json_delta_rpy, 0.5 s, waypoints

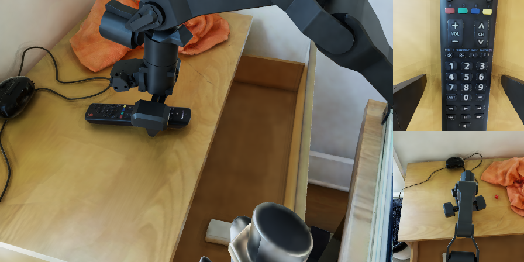R 516 11 20, 14 4 -99, 33 -95 0, 86. Camera 236 430 503, 29 -62 -73, -91 -42 0

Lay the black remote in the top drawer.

{"arm": {"position": {"x": 0.2, "y": 0.5, "z": -2.9}, "rotation": {"roll": 0.1, "pitch": 0.1, "yaw": -0.1}, "grip": 0.40}}
